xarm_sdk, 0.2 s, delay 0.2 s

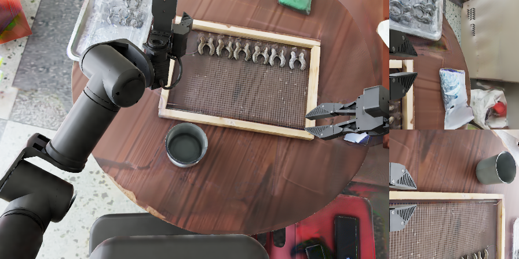R 357 -351 114, 9 57 -82, 99 -15 1, 26. L 639 -21 117, 78 -14 -61, -17 -99 0, 26. Camera 152 1 868, 24 -8 -97, -2 -100 8
right.set_servo_cartesian([357.0, -351.3, 113.6, 179.6, -35.0, 81.4])
right.set_gripper_position(206)
left.set_servo_cartesian([638.7, -20.8, 116.7, 179.8, -52.1, -9.8])
left.set_gripper_position(206)

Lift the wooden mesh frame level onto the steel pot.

right.set_servo_cartesian([353.4, -349.6, 61.0, 180.3, -34.7, 80.6])
right.set_gripper_position(362)
left.set_servo_cartesian([640.4, -22.1, 65.2, 179.5, -51.9, -10.4])
left.set_gripper_position(365)
